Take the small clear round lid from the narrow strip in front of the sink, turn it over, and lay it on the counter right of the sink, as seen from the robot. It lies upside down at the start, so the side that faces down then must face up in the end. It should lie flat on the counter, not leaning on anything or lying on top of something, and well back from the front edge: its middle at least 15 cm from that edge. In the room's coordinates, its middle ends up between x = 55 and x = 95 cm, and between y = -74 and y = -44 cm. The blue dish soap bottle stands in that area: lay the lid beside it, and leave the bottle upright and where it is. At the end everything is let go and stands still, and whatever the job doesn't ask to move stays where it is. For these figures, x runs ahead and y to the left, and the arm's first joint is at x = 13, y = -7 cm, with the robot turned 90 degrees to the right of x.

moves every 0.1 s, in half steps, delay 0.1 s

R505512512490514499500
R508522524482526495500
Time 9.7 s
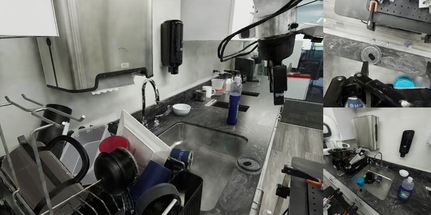C519 R584539371524597503462512408088e666440308

R510534535474538494500
R509542542467546492500
R505548546465548492500
R501552546465550492500
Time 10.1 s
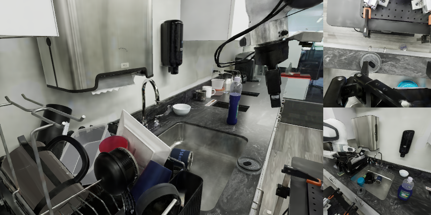C519 R587545375525596486446502416088e657436315

R499556548465550492500
R499558550465550492500
R499562550467550492500
R499564552467548490500
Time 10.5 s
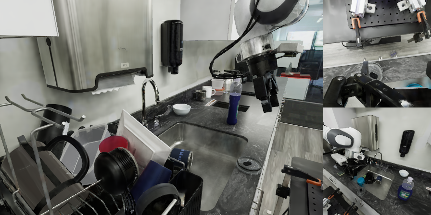C519 R589553381522591464428490431088e644433327

R499568552467548490500
R499570552467548490500
R499570552467548490500
R501570552465548490500
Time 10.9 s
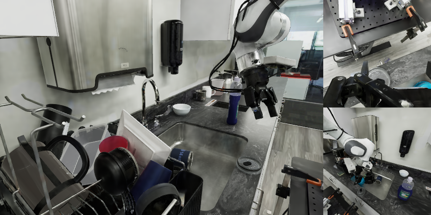C519 R590563387515583447414485452088e631434342

R501568550465546492500
R503568548463546492500
R503566546463544492500
R503566544464544494500
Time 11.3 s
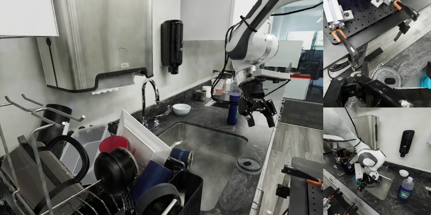C519 R592574393504573432404483476088e620440359

R501564544464544494500
R501564542464544494500
R501560542464544494500
R501558540464546494500
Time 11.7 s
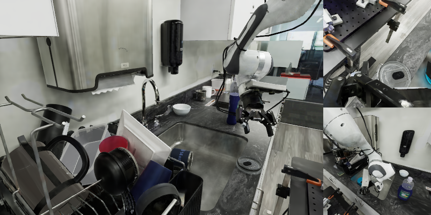C519 R593584398490562422401484500088e613450374

R498554538464546494500
R496548534466544494500
R496534528472534494500
R494526524476532494500
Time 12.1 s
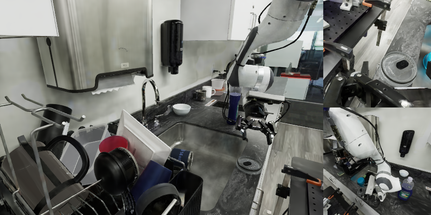C519 R594592401476551417403487520088e612460386

R491518521478530495500
R489514519478528495500
R493508516482524497500
R493508516482524497500
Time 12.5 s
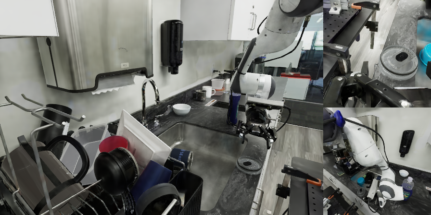C519 R594597403466543417407493535088e613468393

R493506514480524495500
R491506513480526495500
R493508512480526495500
R493504512484520497500
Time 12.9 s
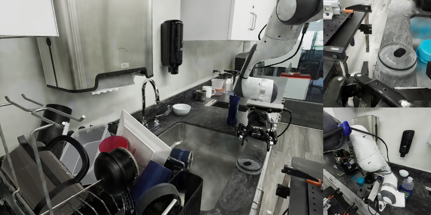C519 R594599404458538418410497545088e614472396

R493498510488514499500
R493492510492510501500
R491488509494508500500
R490486507494506500500
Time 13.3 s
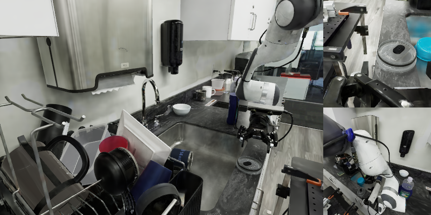C519 R594601405455536418412499548088e615475398

R490486507494506500500
R492490507496504500500
R496494504
hold
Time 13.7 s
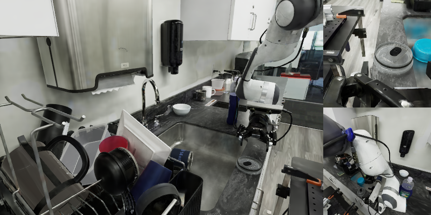C519 R593599406454535419413500549088e615475398

hold
hold
hold
hold
hold
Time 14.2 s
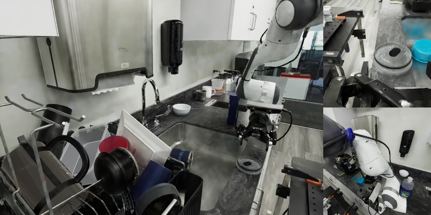C519 R593599406453534419413500550088e616475398

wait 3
R487516481
R474526464
R467534452
R473536454
R479532455
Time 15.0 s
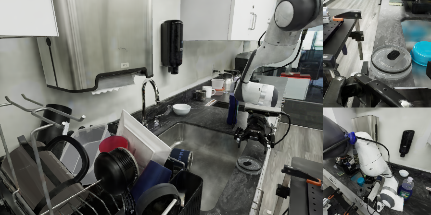C519 R589601402452532418413500550088e615476398

R483526461
R488522465506500498500
R490518469506500498500
R494516472506500500500
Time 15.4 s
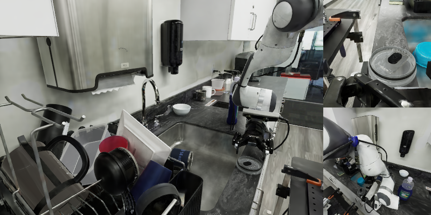C519 R586604397452531418414501550088e613477398

R494516476508500499500
R494516476508498499500
R494516474508498499500
R494516474508498499500
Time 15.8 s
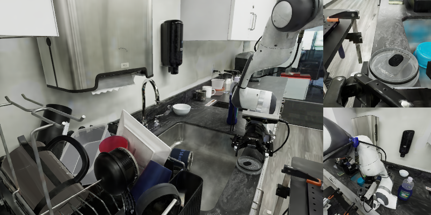C519 R585605395452531418414502551088e612477398

R499514478508498499500
R501510484508498499500
R503508488508498499500
R503508490508498501500
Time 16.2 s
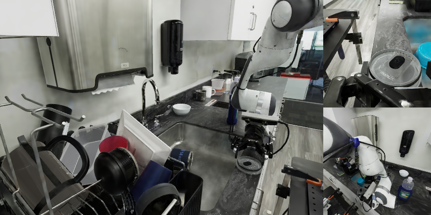C519 R584606393452531418414502551088e612477398

R503508490508498501500
R503508490508498501500
R503506492506498500500
R504500494
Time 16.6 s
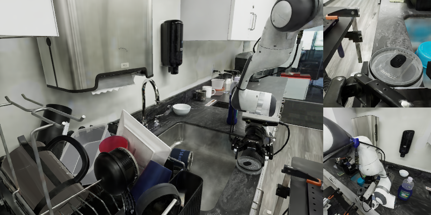C519 R584607393453533418414501550088e611477397

R502498496
R502496498
R502494500
R504494504
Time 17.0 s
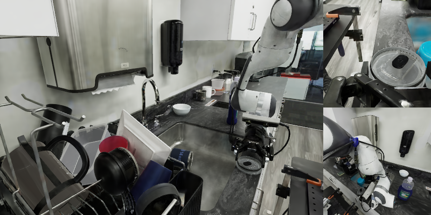C519 R584608392453534418413500550088e611476397

R502496504
R502496504
hold
hold
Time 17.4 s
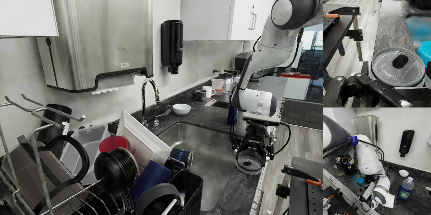C519 R584607392453534419413500550088e611475396

hold
hold
R500500500500500500460
R500500500500500500460
R500500500500500500460
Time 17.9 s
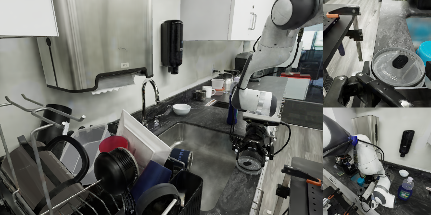C519 R584607392453534419413500550079e611475396

R500500500500500500460
R500500500500500500460
R500500500500500500460
hold
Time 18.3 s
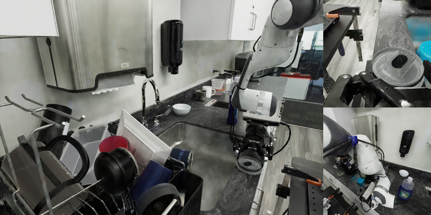C519 R584607392453534419413500550079e611474396

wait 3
R500486500
R500472500
R509458517516494503490
R522448535530490506490
R535444552545484509490
R546444559551482509490
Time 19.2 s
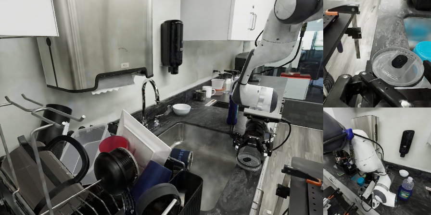C519 R585603396453540421413494549079e612470394

R554448563553480511490
R558456564553480511490
R545470543539484508490
R545476545536484506490
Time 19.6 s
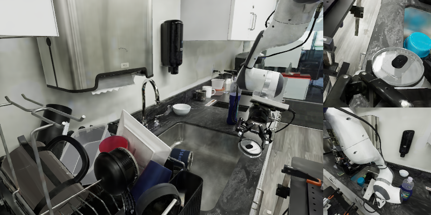C519 R592595408456558432411476538079e616458386

R550480553538482506490
R545486547532482504490
R550482555534482506490
R554482563536482506490
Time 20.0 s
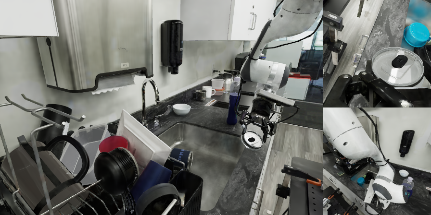C519 R597593416457568440410468528079e619453381

R550484559534484506490
R554482565534484506490
R557482570536484506490
R554484565534484506490
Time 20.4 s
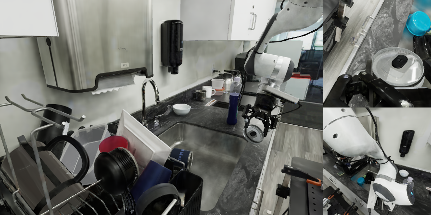C519 R603591426458576451410460516079e622451379

R555486569534484506490
R557486572536482506490
R553488569534484504490
R555488577536484506490
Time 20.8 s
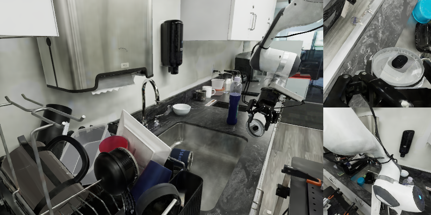C519 R610590436458583462410456503079e625449378

R555490583538484506490
R549490579535484508490
R546492587537486508490
R546492593539486510490
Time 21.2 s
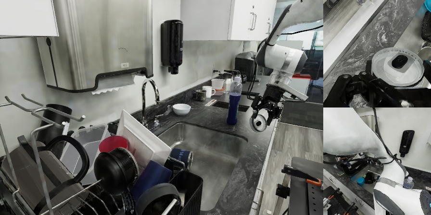C519 R618588445458587475412454489078e628448377

R540496588537486510490
R540498592537484510490
R540502598539484510490
R534506592535486508490
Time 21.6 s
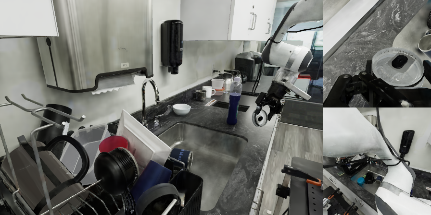C519 R625586456455589489415453476078e631448378

R536512596537484508490
R539518602541484507490
R532520590534484506490
R534522594539484508490
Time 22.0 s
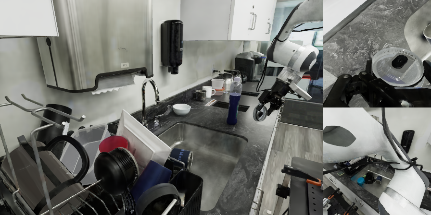C519 R630586467452588503418456463078e634450380

R533522602541482509490
R526522589535484508490
R528524594539484508490
R526526596541484507490
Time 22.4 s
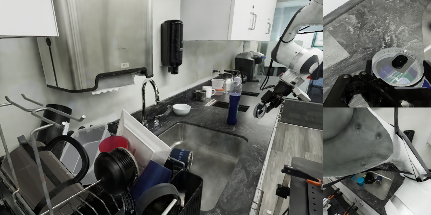C519 R635586477448584515423461450078e637453384

R517524583534486506490
R517526579534486506490
R513526575534486506490
R511526573532486506490
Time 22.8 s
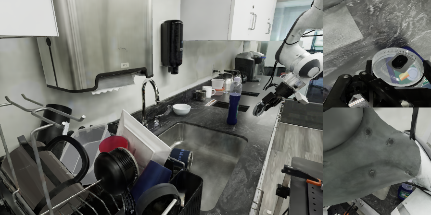C519 R638588486444579526427467440078e640457388

R510524563526488504490
R506524558524490504490
R501522552522490505490
R499520548522490507490
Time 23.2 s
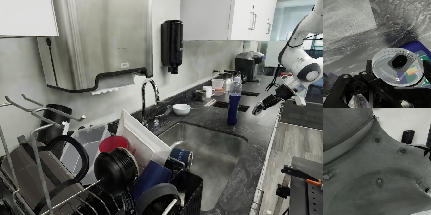C519 R639589490442575532429473435078e643459390

R501518546520490507490
R501518544520490507490
R499516544520490507490
R497514540518490507490
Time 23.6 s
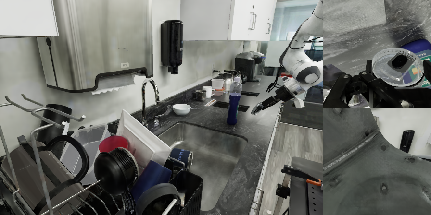C519 R640590494441572536431478431078e644462392

R494512532514492507490
R494510526510494507490
R492508525507494508490
R491506523506494506490
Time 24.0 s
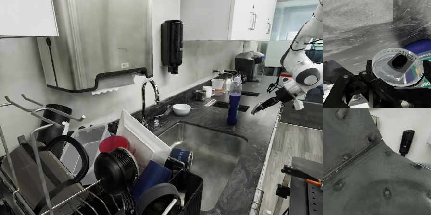C519 R641591496440570539432481429078e646464393

R491506521504494506490
R495508518504496506490
R499508512
R500506506
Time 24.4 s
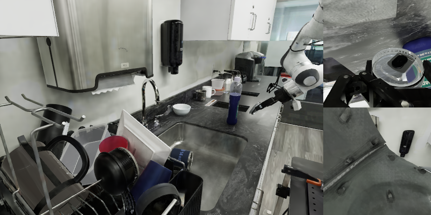C519 R640592498438568539434481427078e647465394

hold
hold
R496496498
R498496498
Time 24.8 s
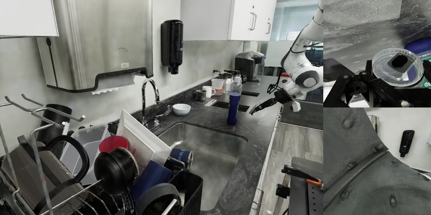C519 R640593499437567539435481427078e648467395

R498496496
R500496496
R500496496
R500498496
R500498496
R500498496
R500498496
R500498496
R500498496
R500498496
R500498496
R500498496
R500500496
hold
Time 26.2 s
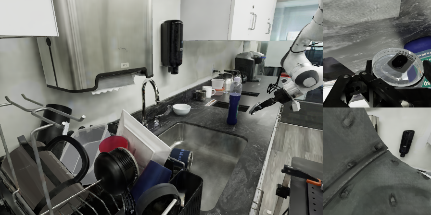C519 R640592499437567539435481427078e647466395

hold
hold
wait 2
R504502532508498499490
R504506562514496501490
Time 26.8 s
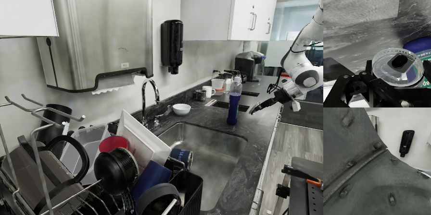C519 R640592499437567539435481427078e647466395

R503506572518494501490
R492518589522492505490
R478528598524490506490
R476532588520490507490
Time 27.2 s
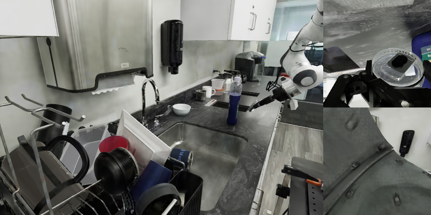C519 R639590507436564544436487425078e647470397

R464534589523488509490
R456534591523488509490
R457528583523490509490
R453528579523490511490
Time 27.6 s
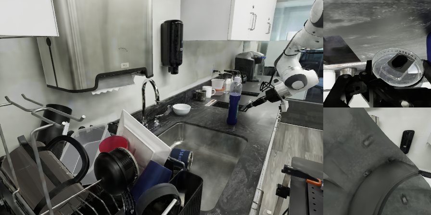C519 R633593517434559546439493421078e647477402

R453528571521492509490
R454528565519492509490
R460526559516494507490
R475522546512496505490
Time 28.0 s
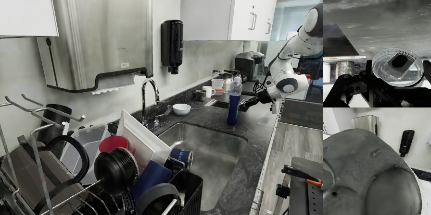C519 R625595524431554548441497419078e647484405

R490528535510498505490
R500534526508498503490
R501538520506498504490
R501538518506498504490
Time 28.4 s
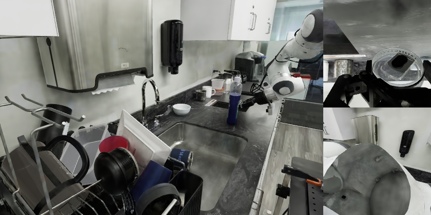C519 R624597526430552549442499419078e646488406

R503530518506498504490
R503528518506498504490
R503528518506498504490
R503530518504500504490
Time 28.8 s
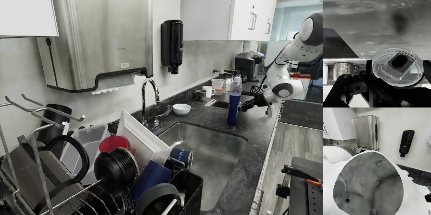C519 R624600526430552549442499418078e647490407

R503528516504500504490
R503524516504500504490
R503518516506500504490
R503514516506500504490
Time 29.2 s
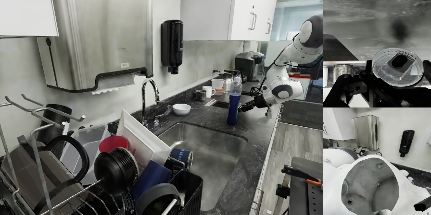C519 R624602526430552549442499418078e647492407

R503512516506500504490
R503512516504498504490
R503512514
R503510510
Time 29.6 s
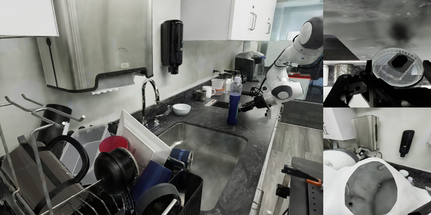C519 R624603528430551549442499418078e647493408

R500508504
R498508498
R496506494
R495506492
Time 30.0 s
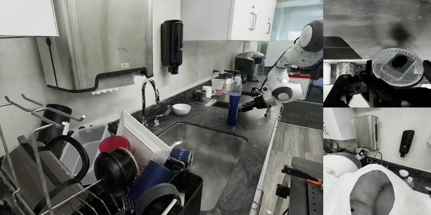C519 R625603529429549550442500419078e648495408

R495506492
R495506492
R498504494498498498514
R500502498498498498510
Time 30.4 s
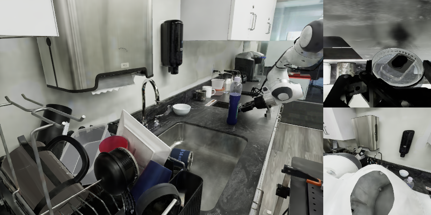C519 R625603529429549550442500419078e649496408

R511502489498498498510
R525500480
R548484469
R561472458
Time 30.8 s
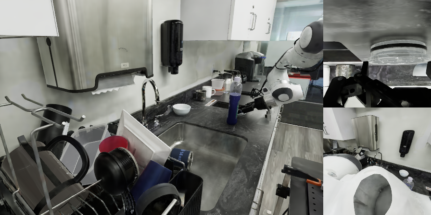C519 R626605528429550550442500418088e650496408

R557468454
R560438442
R564408434
R546412441
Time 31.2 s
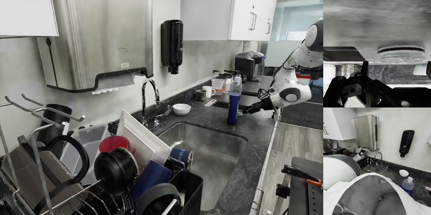C519 R636602525429549551442500418088e654493406

R529428448
R509452455
R498474462
R496482466
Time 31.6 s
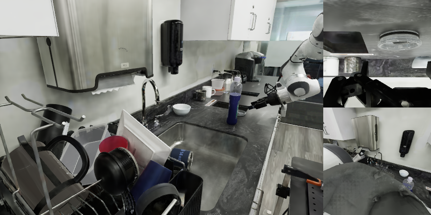C519 R640596523429549551442501418088e655487404

R498482470
R500480474
R501484478
R501492484
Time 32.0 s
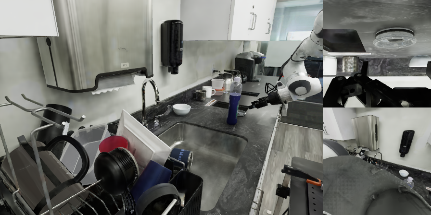C519 R639593520429550550443500418088e655484403

R499502490
R498508496
R498508500
R500506504
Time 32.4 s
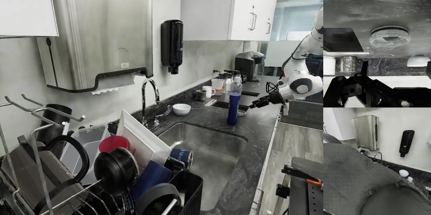C519 R639593518429550549443499418088e654481402

R503504508
R503504508
R503502508
R501502508
R501502508
R501502508
R501502508
R500504506
R500504506
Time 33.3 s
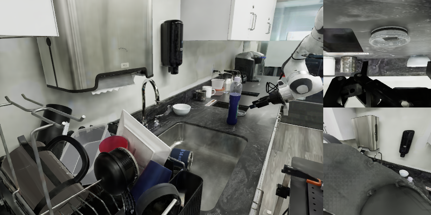C519 R639593518429550549443500418088e654481402

R500506504
R500504502
hold
hold
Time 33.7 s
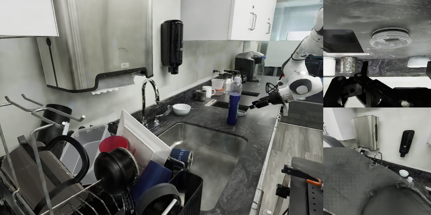C519 R639594519429550549443500418088e654482403

hold
hold
hold
hold
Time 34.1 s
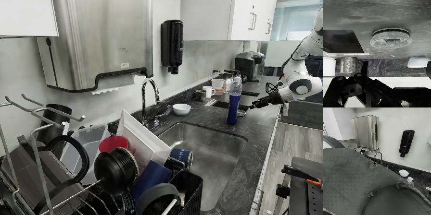C519 R639594519429550549443500418088e654482403

hold
hold
hold
hold
